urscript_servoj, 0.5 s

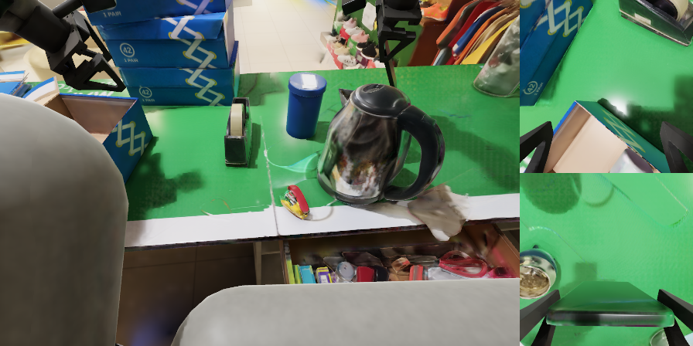R joints -101 18 -96 -39 32 19 -68, 645 -226 217, 23 -6 -97, 95 -19 24, 80. L joints -43 92 -22 -115 41 29 -56, 530 326 224, 44 -39 -81, -85 -48 -23, 88. Torso joints 709. Base. Camera 63 63 446, 67 -2 -74, -3 -100 0
servoj([-1.7638, 0.3155, -1.6750, -0.6779, 0.5608, 0.3387, -1.1943]) # right
rq_move(29) # right
servoj([-0.7577, 1.5993, -0.3871, -2.0073, 0.7214, 0.5019, -0.9815]) # left
rq_move(5) # left
set_torso([0.709])
set_base([0.000, 0.000, 0.0000])

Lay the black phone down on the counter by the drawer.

servoj([-1.7757, 0.5257, -1.6951, -0.7905, 0.3724, -0.0203, -1.1790]) # right
rq_move(58) # right
rq_move(0) # left
set_base([0.000, 0.000, 0.0001])
